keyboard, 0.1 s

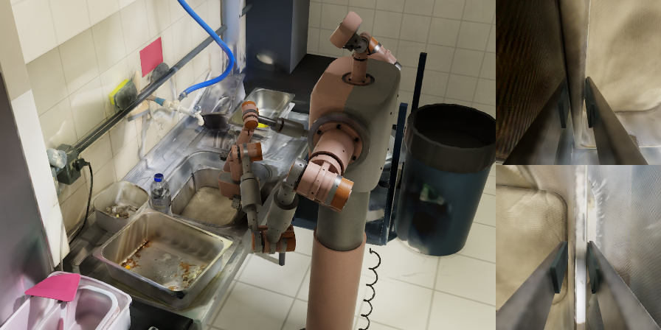R -76 1276 1807, -30 92 24, 36 -13 93, 20. L -21 1286 1599, 7 97 22, -93 -2 36, 15. Camera 1240, 0 56 83, 100 0 0

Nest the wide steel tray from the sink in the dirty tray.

R> x9 L> x15
